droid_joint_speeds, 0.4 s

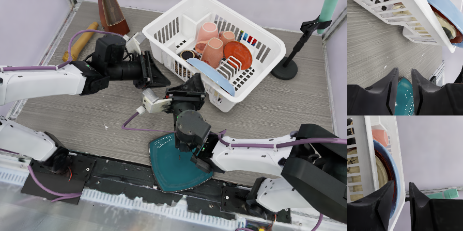R joints 69 85 28 58 55 -81, 266 -59 206, 97 24 2, 3 -18 98, 24. L joints -29 83 40 13 24 -53, 291 31 132, 49 -75 -45, -11 -57 82, 21. Camera -98 -68 715, 43 8 -90, 19 -98 1

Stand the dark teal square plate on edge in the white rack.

[-0.48, -0.80, 0.13, -0.93, -0.34, 0.81, 0.74, -0.10, 0.44, 0.13, -0.50, 0.74, 0.88, 0.78]
